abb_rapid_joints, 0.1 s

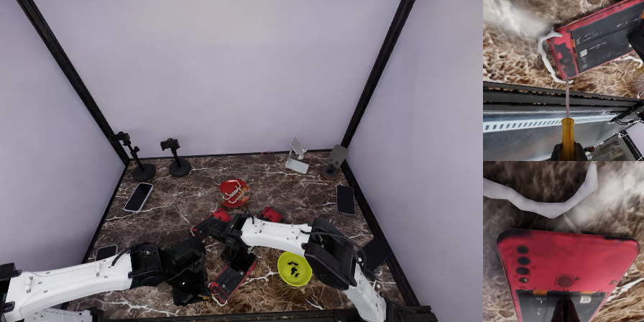R joints 65 129 100 -62 -11 98, 170 -7 22, -19 9 -98, -60 -80 4, 0. L joints -65 84 56 -39 22 -98, 78 80 107, -21 -47 -86, 52 -79 32, 11. Camera -63 -41 826, 68 0 -73, -3 -100 -3
T_ROB_R: MoveAbsJ [65.3,128.9,100.2,-62.0,-11.3,98.4], vmax, fine, tool0;
T_ROB_R: g_MoveTo 0.0;
T_ROB_L: MoveAbsJ [-64.7,84.4,55.6,-39.2,21.8,-98.4], vmax, fine, tool0;
T_ROB_L: g_MoveTo 11.5;

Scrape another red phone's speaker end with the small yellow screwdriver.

T_ROB_R: MoveAbsJ [64.7,129.8,97.6,-61.4,-9.2,98.4], vmax, fine, tool0;
T_ROB_L: MoveAbsJ [-65.4,83.0,51.6,-37.4,21.2,-98.9], vmax, fine, tool0;
T_ROB_L: g_MoveTo 0.0;
